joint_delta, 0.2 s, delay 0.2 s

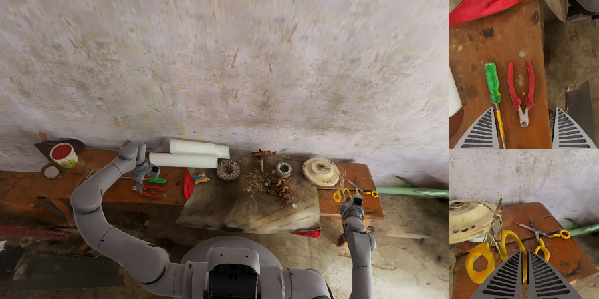R joints -79 -37 33 -116 51 -49 -18, 476 -610 105, 70 -36 -62, -36 -93 13, 7. L joints -57 68 129 -88 -3 11 -67, 519 470 127, 4 15 -99, -99 17 -2, 93. Camera -117 15 1377, 57 3 -82, 4 -100 0

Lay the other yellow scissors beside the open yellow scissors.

R625575437577512438336493 L500500500500500500500501
